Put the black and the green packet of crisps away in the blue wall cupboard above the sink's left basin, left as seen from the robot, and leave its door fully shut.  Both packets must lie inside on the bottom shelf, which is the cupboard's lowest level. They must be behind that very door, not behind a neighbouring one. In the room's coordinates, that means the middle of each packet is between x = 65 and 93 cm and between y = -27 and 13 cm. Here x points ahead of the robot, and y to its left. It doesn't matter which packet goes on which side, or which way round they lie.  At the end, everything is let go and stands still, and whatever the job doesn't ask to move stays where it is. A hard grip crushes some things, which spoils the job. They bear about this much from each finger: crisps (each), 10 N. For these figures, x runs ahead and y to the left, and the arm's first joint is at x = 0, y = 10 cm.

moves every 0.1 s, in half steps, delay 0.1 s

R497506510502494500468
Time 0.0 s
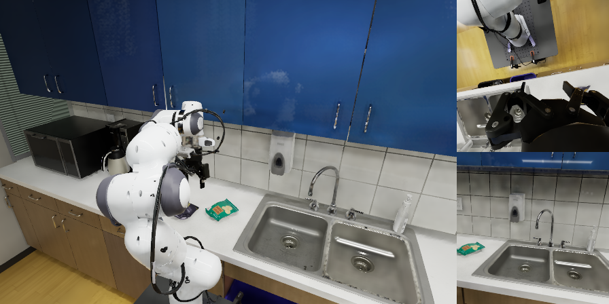C525 R468650484500597476420515558087e453589382

R495510518502490502468
R486526545506474502470
R479538569508462505480
R468558598510444507490
R461572617510432507500
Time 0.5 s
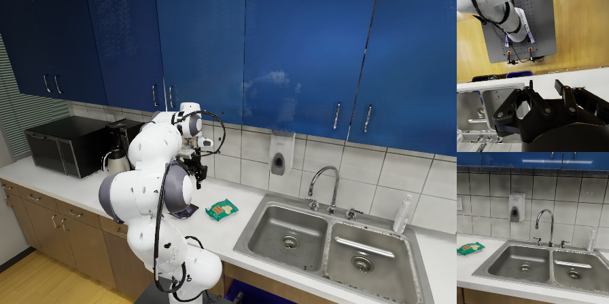C525 R466653489501598479414511549055e454589385

R456580633508422507500
R455584641508418505500
R452582647506416504500
R450578651504414504500
R446576652502414504500
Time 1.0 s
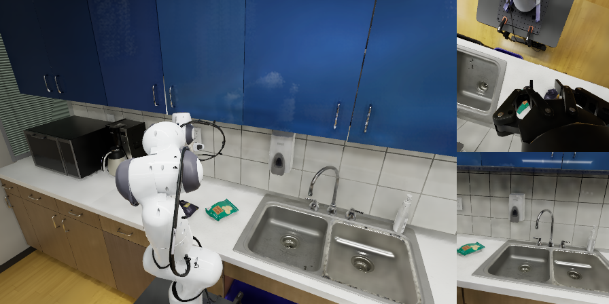C525 R456669512505599487400506505055e459586401

R444576654500414504500
R440578656496414504500
R438580656494416502500
R436580657492416501500
R432582657492418499500
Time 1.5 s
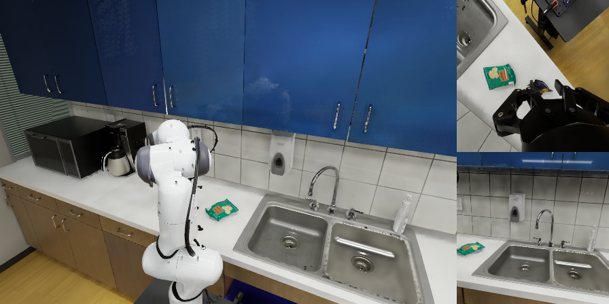C525 R445684535511599490411505454055e463590427

R430580655490420497500
R430578653488422497500
R437568634486430495500
R447558614487440493500
R463538585488458495500
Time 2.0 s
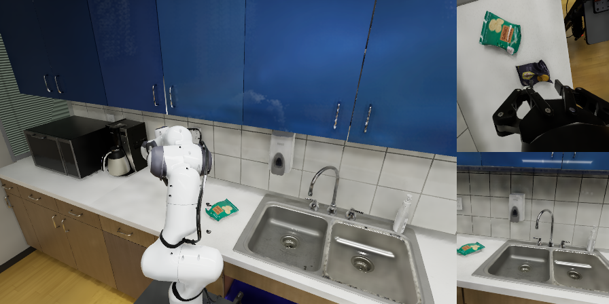C525 R433700558518598492443503418055e462604454

R475520562490470495500
R489502541492482497500
R500490526494490498500
R503486516496494498500
R505486510
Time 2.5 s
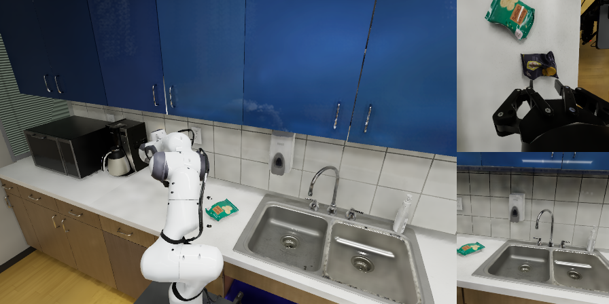C525 R428706567521597491456501410055e459615465

R506488506
R504490504
R502492504
R500496502
hold
